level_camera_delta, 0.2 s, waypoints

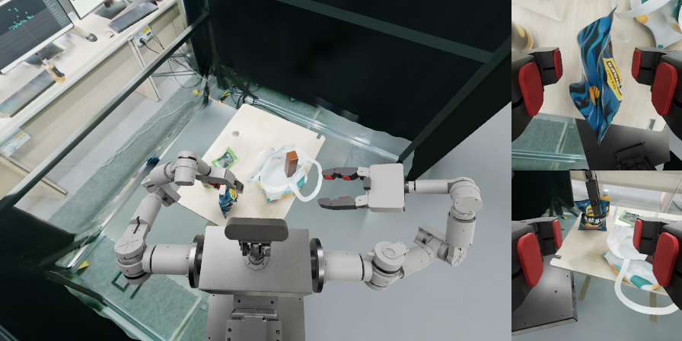R 271 979 436, -85 49 21, 24 0 97, 106. L -147 1194 538, 22 96 17, 94 -16 -29, 106. Camera 1346, -1 88 47, 100 1 0

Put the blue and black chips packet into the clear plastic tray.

R500501500499501501500 L502509503500500500500
